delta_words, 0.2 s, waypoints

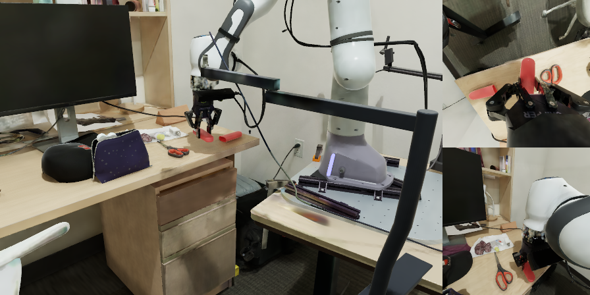R -65 415 1268, 0 100 0, -89 0 -45, 39. Camera 481, 0 35 94, 100 0 0

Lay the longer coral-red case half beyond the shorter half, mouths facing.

R right 3 up 2 away 11 cw 13 close 39
